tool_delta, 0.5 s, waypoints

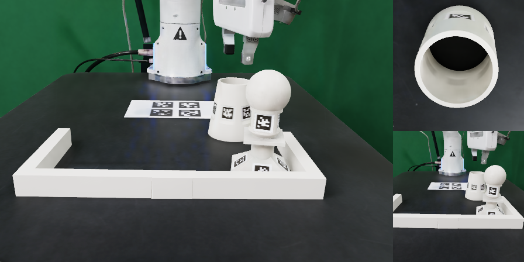R 73 95 651, 0 100 0, 22 0 -98, 79. Camera 249, 1 35 94, 100 -3 0

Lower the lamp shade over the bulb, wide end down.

R501488502500500496501
